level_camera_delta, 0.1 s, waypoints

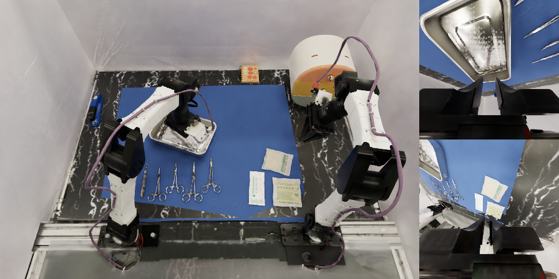R 301 773 458, -42 89 15, 91 42 1, 13. L -140 839 549, 0 100 5, -59 4 -81, 29. Camera 944, -2 86 50, 100 2 0

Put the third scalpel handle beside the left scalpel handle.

R500500500501500500499 L499544503494517502501
